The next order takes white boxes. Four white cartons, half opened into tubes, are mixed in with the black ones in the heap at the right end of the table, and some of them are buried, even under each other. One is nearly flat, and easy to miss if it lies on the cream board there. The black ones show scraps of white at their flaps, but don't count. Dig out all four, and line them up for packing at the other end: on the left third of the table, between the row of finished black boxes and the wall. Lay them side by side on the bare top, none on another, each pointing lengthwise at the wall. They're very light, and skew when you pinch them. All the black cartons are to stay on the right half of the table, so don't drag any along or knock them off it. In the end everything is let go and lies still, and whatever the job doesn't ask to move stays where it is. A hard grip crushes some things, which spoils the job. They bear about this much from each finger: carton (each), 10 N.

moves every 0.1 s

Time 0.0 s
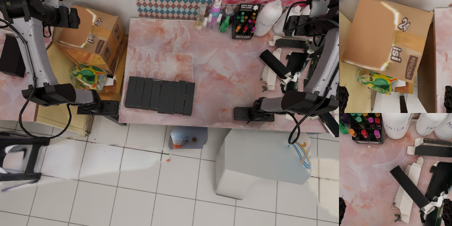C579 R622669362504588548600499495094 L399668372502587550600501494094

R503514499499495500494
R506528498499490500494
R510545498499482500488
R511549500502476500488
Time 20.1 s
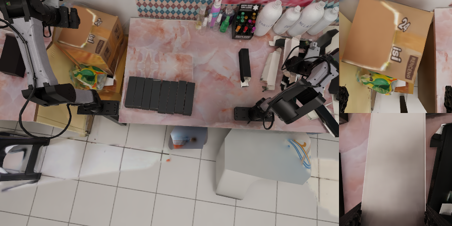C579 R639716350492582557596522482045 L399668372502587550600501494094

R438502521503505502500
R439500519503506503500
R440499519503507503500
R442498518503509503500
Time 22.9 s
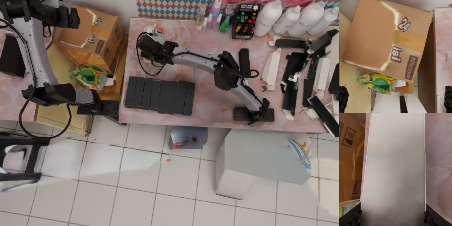C579 R470726374463575556589546496045 L399668372502587550600501494094

R489544510503504497500
R490529512505504499500
R489521512505503501500
R490515511505503501500
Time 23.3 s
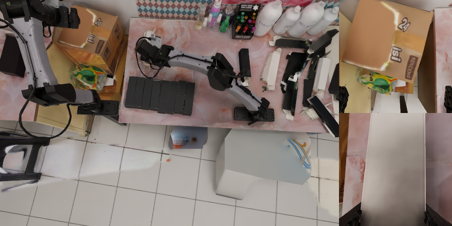C579 R469736374467577555590543495045 L399668372502587550600501494094

R492513510505503501500
R493512509505503501527
R495511509505503501527
R495512509505503501515
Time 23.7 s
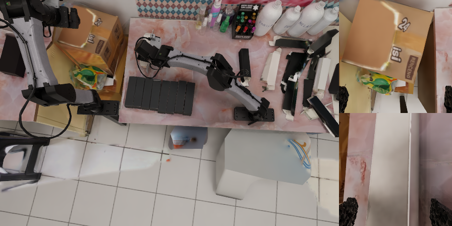C579 R468737374467576555590543495071 L399668372502587550600501494094

R495512509505503501500
R495511508504502501500
R496507505
R497500503
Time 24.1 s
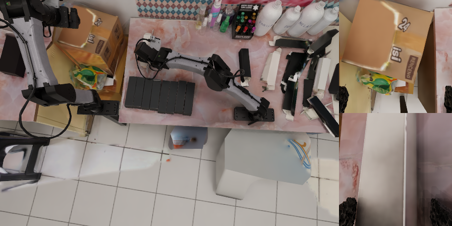C579 R468741376469575558590542494071 L399668372502587550600501494094

R497494502
R497494501
R499496500
R499497499
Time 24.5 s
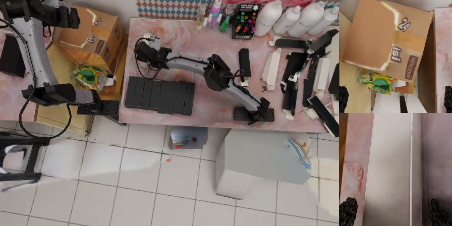C579 R467740377467574559590544494071 L399668372502587550600501494094

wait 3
R502489499
R504478499
R506461499
R510446499
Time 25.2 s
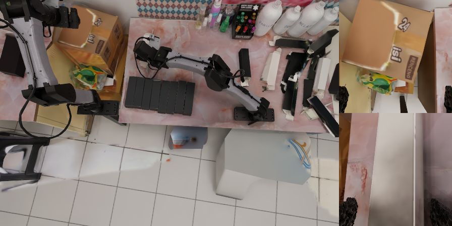C579 R467737377468574559590544494071 L399668372502587550600501494094

R525434498499500499500
R541428497499501498500
R560441496499501497500
R569461496499502496500
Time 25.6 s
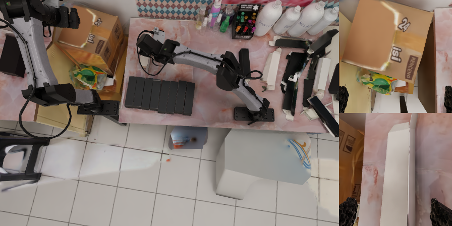C579 R473721374468574559590543494071 L399668372502587550600501494094

R580484500499502495500
R581494503500503496500
R582495503500502497500
R580487501501501499500
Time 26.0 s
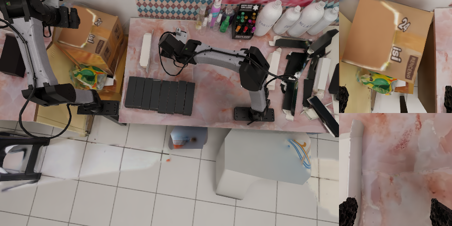C579 R504721371479579558594533489071 L399668372502587550600501494094

R578482500501500501500
R578484498501500501500
R579488497500500500500
R580494495499499498500
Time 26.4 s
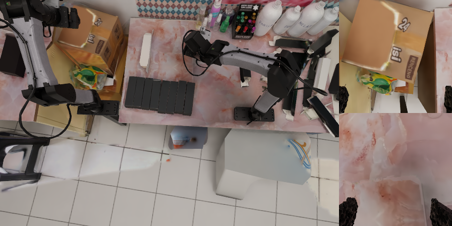C579 R530717370483578560594532485071 L399668372502587550600501494094

R581497493499499497500
R581498492498498497500
R580499490498498497500
R580500489498497497500
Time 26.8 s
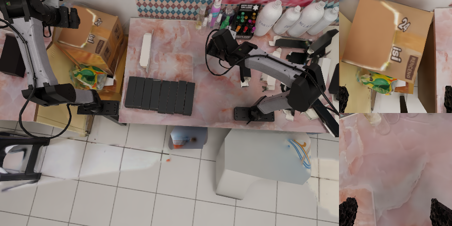C579 R557715370488578561594529481071 L399668372502587550600501494094

R580504485497497495500
R580507482495496494500
R579510478494495493500
R578512475493494493500
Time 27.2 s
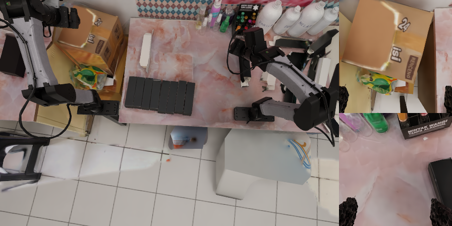C579 R585713368496578562594525475071 L399668372502587550600501494094

R575514472492493494500
R572514471492493494500
R568515470493491496500
R564515470493489497500
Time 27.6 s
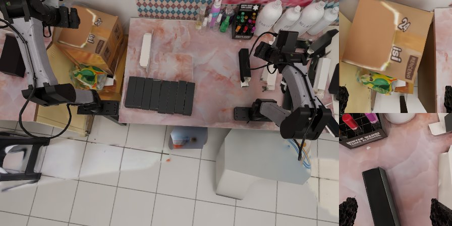C579 R615714363507581559593516467071 L399668372502587550600501494094

R561514469494488498500
R557512471495487499500
R555511473497486500500
R555506477499486500500
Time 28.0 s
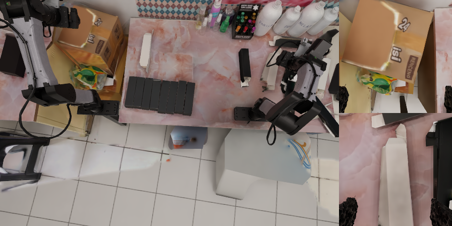C579 R638718354511585552592511463071 L399668372502587550600501494094

R556500479502487499500
R556498479503488498500
R557499478503489498500
R557500477503490499500
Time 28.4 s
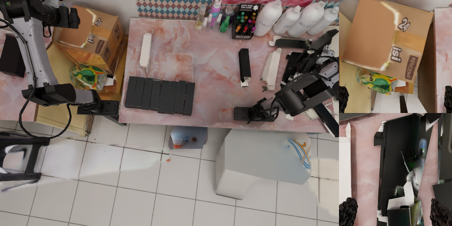C579 R663719345514586549593506463071 L399668372502587550600501494094

R558503478503491498500
R558506478503493497500
R550513480503493498500
R545518483504494499500
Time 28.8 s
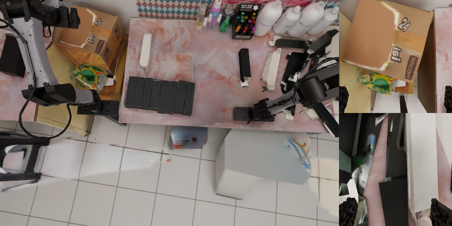C579 R687723334517587546593501464071 L399668372502587550600501494094

R532520490505494499500
R523520495506495499500
R513515500506495499500
R510510502507496499500
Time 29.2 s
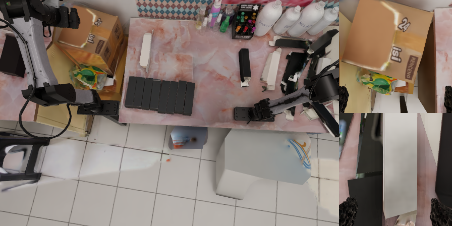C579 R695732331516588545594500466071 L399668372502587550600501494094

R505503503507497499500
R502499503507498500500
R499497503507498501500
R497497503507498502500
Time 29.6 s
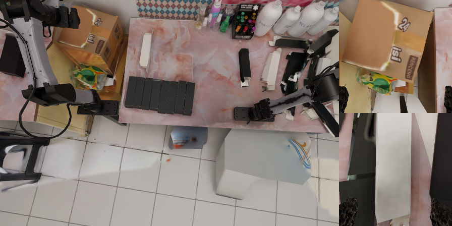C579 R697732331518587545594498467071 L399668372502587550600501494094

R496498503507498502500
R496498503507498502500
R496498503506498502500
R496499504505499502500
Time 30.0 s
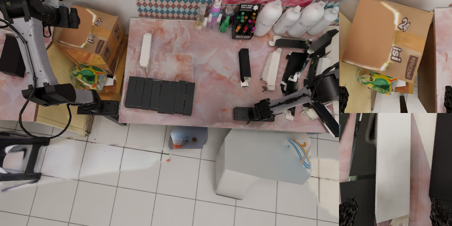C579 R697732331518586548595499468071 L399668372502587550600501494094

R495500503503499502500
R496501502
R497502500
R497503499
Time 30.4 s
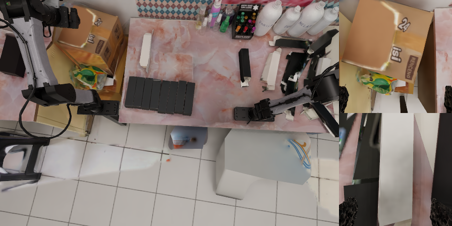C579 R697731332516584552595501469071 L399668372502587550600501494094

R497503499
R498503498
R498503498
R498502499
R498502499
R498502499
R498502499
R498502499
R498502499
R498502499
R498502499
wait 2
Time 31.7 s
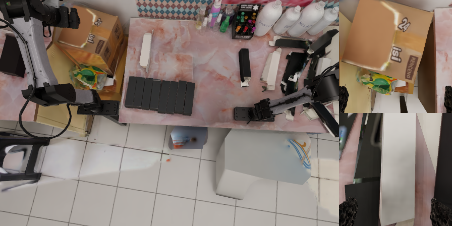C579 R696732332516584551595502469071 L399668372502587550600501494094

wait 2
R501505499
R502511499
R503516499
R505518500
R507517501500501497500
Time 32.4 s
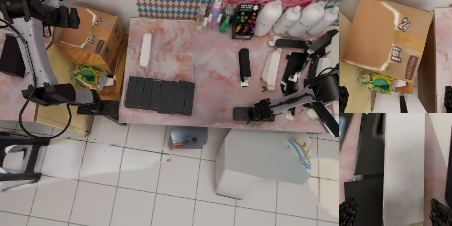C579 R695737331512585551595505469071 L399668372502587550600501494094

R509515501500501496500
R510513501501500495500
R510512501501501495500
R509507501501500495500
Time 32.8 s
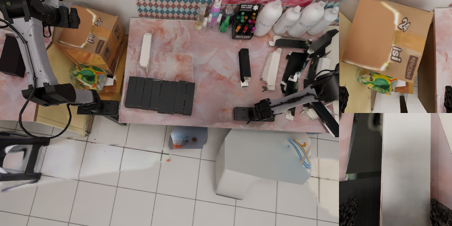C579 R695743331513585551595505469071 L399668372502587550600501494094

R509502501501500496500
R510498502501500496494
R509497501501501496494
R509497501501501496488
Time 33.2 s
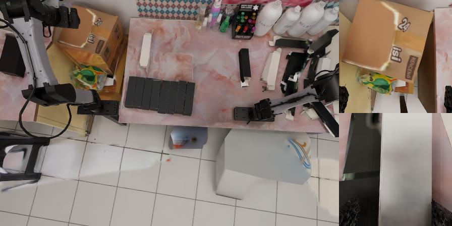C579 R695743331513585551595504469064 L399668372502587550600501494094

R509497501500500496488
R507497501500500497488
R505498501500500498488
R504498500500500499488
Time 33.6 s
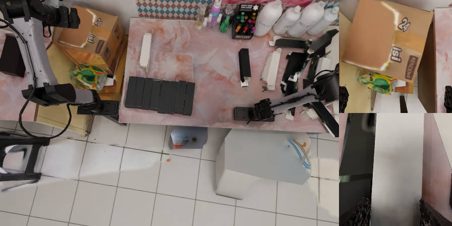C579 R696743331515585551595502469046 L399668372502587550600501494094

R503499500500500499491
R502499500500500499495
R502499500
R502499500
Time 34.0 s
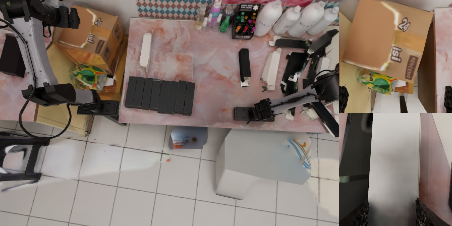C579 R696743332515584551595502469041 L399668372502587550600501494094

R502499500
R502499500
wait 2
R505498503
R508497505
R512495510
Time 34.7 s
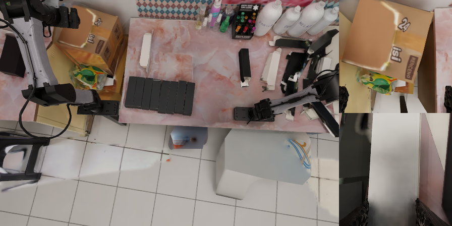C579 R699743332517584551595500468041 L399668372502587550600501494094

R513494513
R509483513
R502473513500500503500
R493457511500500504500
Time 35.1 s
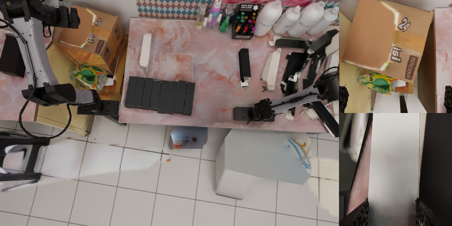C579 R705738334520584551594498467041 L399668372502587550600501494094

R486445510500499505500
R472445510500499504500
R461448512
R455464512
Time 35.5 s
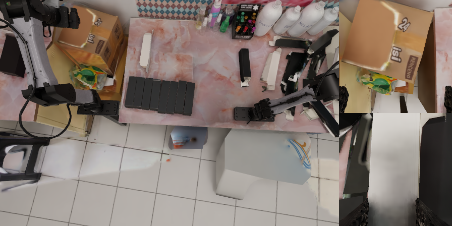C579 R703723337520584551595497468041 L399668372502587550600501494094

R455481510500499504500
R464496505499500506500
R475500502499501506500
R483498501499500504500
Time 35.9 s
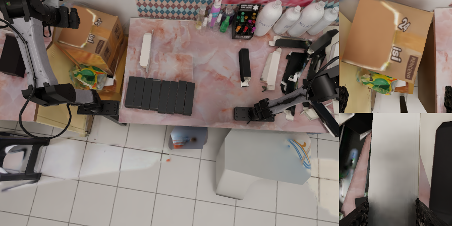C579 R696721338518584551595499468041 L399668372502587550600501494094

R485496502
R485496502
R485495503
R487495502
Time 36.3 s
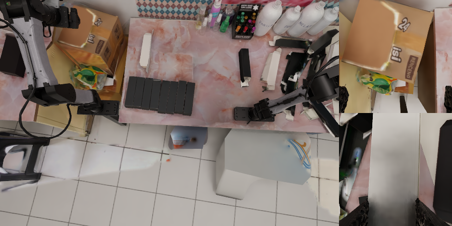C579 R695721338517585550595501468041 L399668372502587550600501494094

R491495501
R496498500
R498501500
R499502500
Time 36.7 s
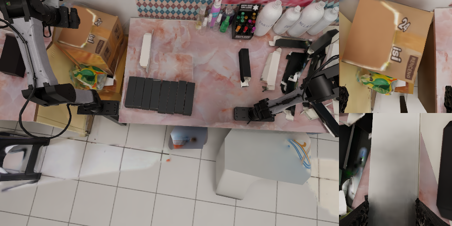C579 R693720338516585550595501468041 L399668372502587550600501494094

hold
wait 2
R483500501
R466499502501499500500
R444496503501498500500
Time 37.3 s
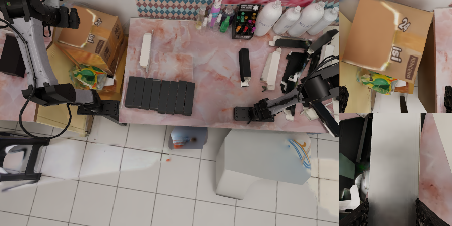C579 R686722338513586550595504468041 L399668372502587550600501494094

R436489505502498498500
R431489505502499498500
R428492505502500500500
R427495504501500501500
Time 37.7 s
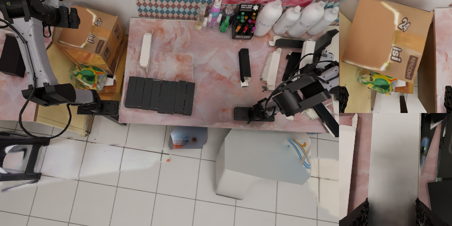C579 R658718341511584553597503475041 L399668372502587550600501494094

R425498502500501503500
R424500500499502504500
R424501499499504505500
R432502498498506505500
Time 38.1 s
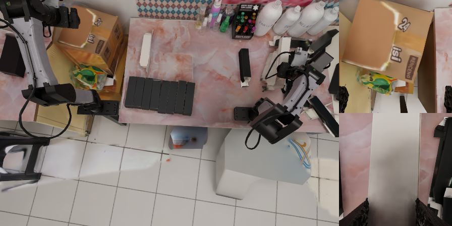C579 R629716343505583556599505484041 L399668372502587550600501494094

R440503497497508505500
R452504497497510504500
R459504497497512503500
R464503499498514502500
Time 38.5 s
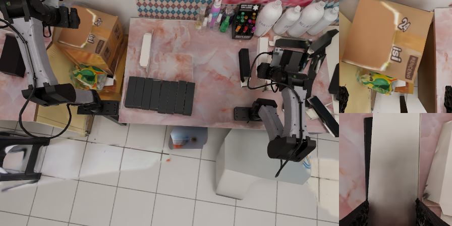C579 R607717343497584555599510490041 L399668372502587550600501494094

R465501502499514501500
R461499505501514500500
R457498509501514500500
R447495514503514500500
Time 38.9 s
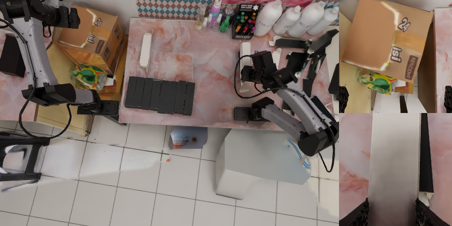C579 R588721340496588548599509492041 L399668372502587550600501494094

R438487521507515502500
R429482528511514504500
R423481532513513507500
R419482535512511508500
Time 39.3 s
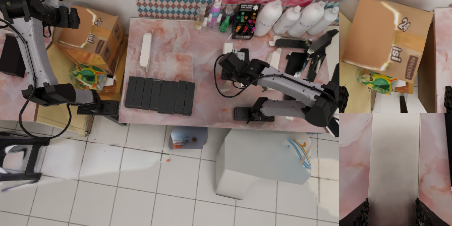C579 R569722342499589546599506490041 L399668372502587550600501494094

R416482536512509509500
R414484538511507508500
R414487537510505507500
R416489539509503506500
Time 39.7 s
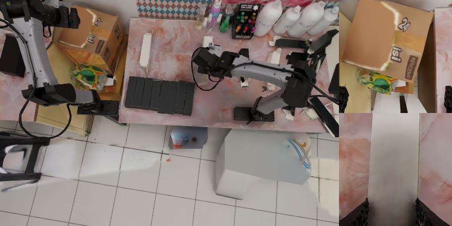C579 R539719350495587550598513488041 L399668372502587550600501494094

R416491540508502505500
R418493541507502504500
R419495541506501503500
R426498538505500501500
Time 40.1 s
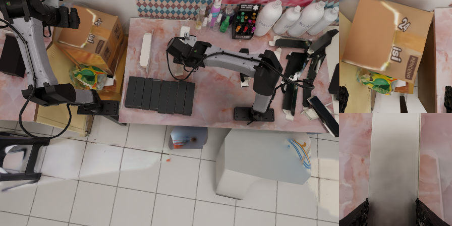C579 R510717362488584553597521489041 L399668372502587550600501494094

R432502535504500499500
R441520530503500497500
R447537526502500495500
R468558517501500492500
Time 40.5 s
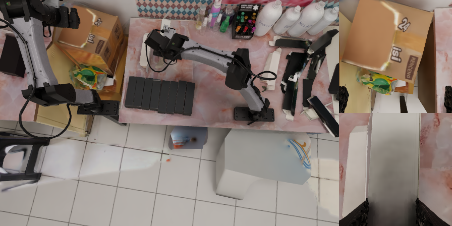C579 R488720372484583554596525491041 L399668372502587550600501494094

R484569510501500490500
R493560506502501491500
R488545508504501495500
R485533510505501498500
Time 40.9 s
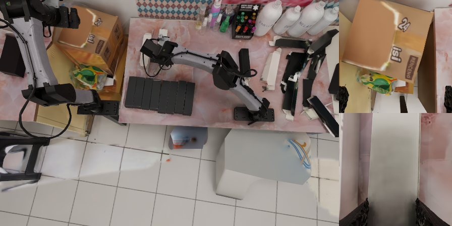C579 R486737371490586550598516491041 L399668372502587550600501494094

R483522512506502500500
R487512513506502501500
R491507513506502501500
R496507511506502499516
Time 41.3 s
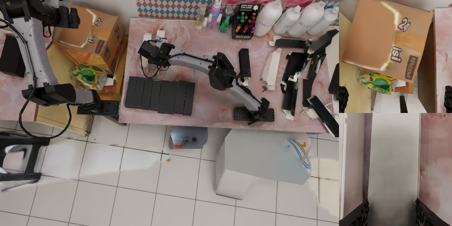C579 R483740371489586550598517492044 L399668372502587550600501494094

R497508511506502499516
R497508511506502499510
R497508510505502499500
R497508509504502499500
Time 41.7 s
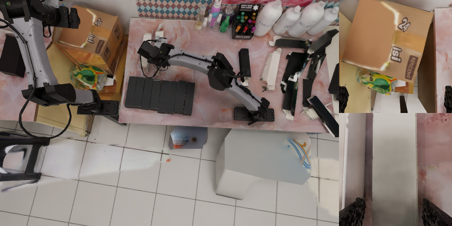C579 R483740372490584553598517491056 L399668372502587550600501494094

R499506506503501499500
R500502503
hold
hold
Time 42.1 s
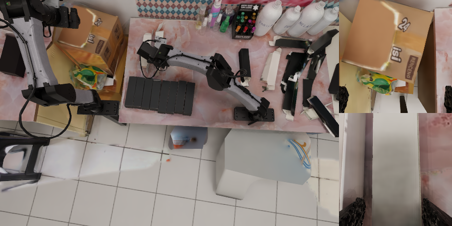C579 R482742374491583555598517491056 L399668372502587550600501494094

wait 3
R502490499
R503480499
R506462498
R507444499
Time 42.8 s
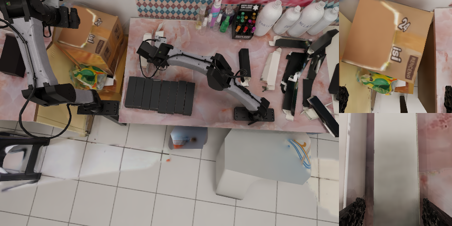C579 R482739374491583555598517491056 L399668372502587550600502494094

R522434498
R537430497500501500500
R557447495499502497500
R563458497500503498500
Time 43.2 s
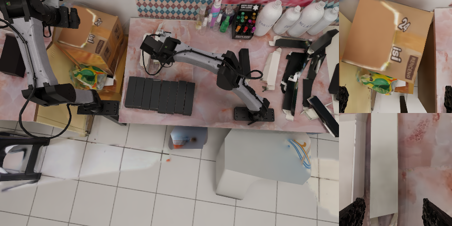C579 R492725370493584554598514490056 L399668372502587550600502494094

R572472501500504499537
R574480505501504500537
R576481505502503502519
R575479504503503503500
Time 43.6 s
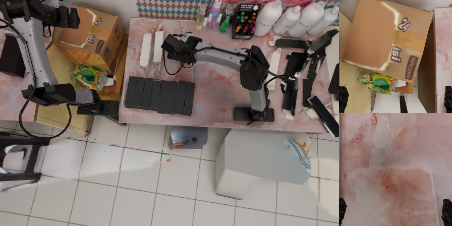C579 R515724368501585552599508485093 L399668372502587550600502494094

R575477503503503504500
R574479502503502504500
R575482501502502503500
R576486499501501502500
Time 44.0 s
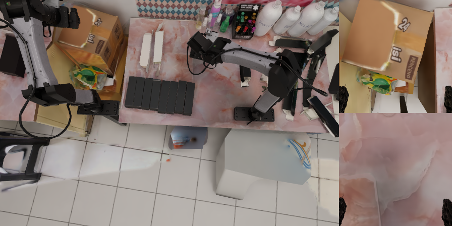C579 R545720367506584554598506479093 L399668372502587550600502494094

R575488498500501502500
R575491496500500502500
R574493494499500501500
R574495492499499500500
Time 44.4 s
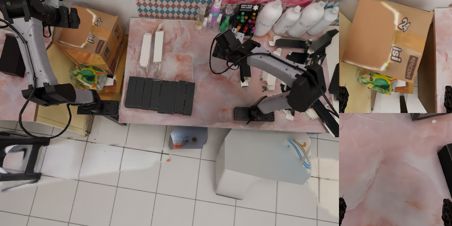C579 R572718366512584553596505472093 L399668372502587550600502494094

R573498491499499500500
R572501490498499499500
R571504489498498499500
R569506490499496500500
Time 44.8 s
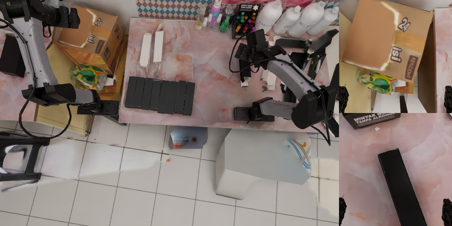C579 R600720363519585550593500463093 L399668372502587550600502494094

R567511488500494501500
R564514488501492501500
R553518490502490501500
R544520493503488501500
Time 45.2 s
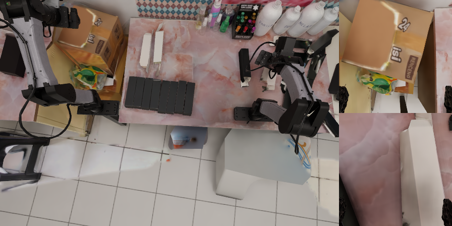C579 R625727355524587544590497457093 L399668372502587550600502494094

R528517498505487502500
R519515502506488501500
R509511505507489501500
R505509506507491501500
